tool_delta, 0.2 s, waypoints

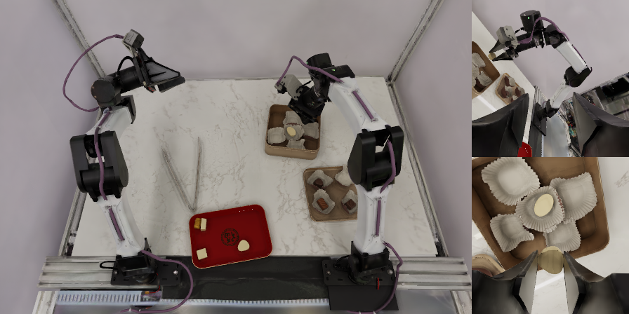R 201 846 631, -31 91 28, 46 -11 88, 29. L -179 616 604, 95 -18 25, -3 -87 -50, 51. Camera 969, -3 87 49, 100 3 0

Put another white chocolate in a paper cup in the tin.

R485529510505500489493 L500500500500500500501
